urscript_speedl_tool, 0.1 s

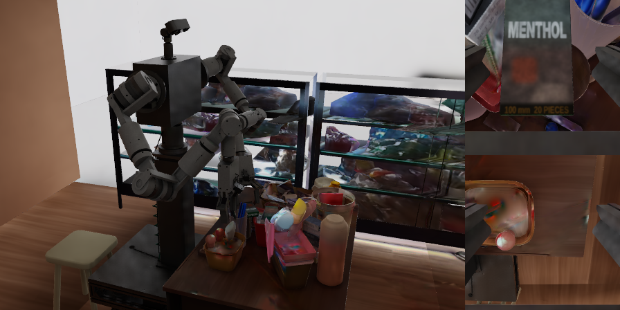R -12 690 1288, 1 100 2, -33 2 -94, 74. L 63 800 1592, 14 84 -52, -96 0 -27, 74. Camera 947, 0 34 94, 100 0 0

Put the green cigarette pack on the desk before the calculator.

speedl(in_tool([0.000, 0.000, 0.000, 0.00, 0.00, 0.00]), a=5) # right
rq_move(0) # right
speedl(in_tool([-0.023, 0.002, 0.031, -0.02, -0.02, -0.01]), a=5) # left
rq_move(17) # left
